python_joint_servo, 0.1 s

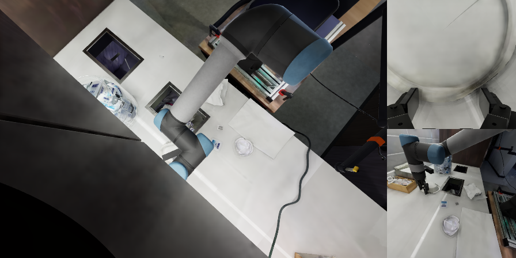R joints -178 -55 83 -118 -90 113, 682 155 19, -1 0 -100, -93 37 1, 64. Camera 587 142 856, -8 -9 -99, -71 70 0
arm.servo_j([-3.111, -0.963, 1.455, -2.058, -1.570, 1.978])
arm.gripper.move(0.064)

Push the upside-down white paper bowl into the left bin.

arm.servo_j([-3.168, -0.984, 1.479, -2.062, -1.570, 1.980])
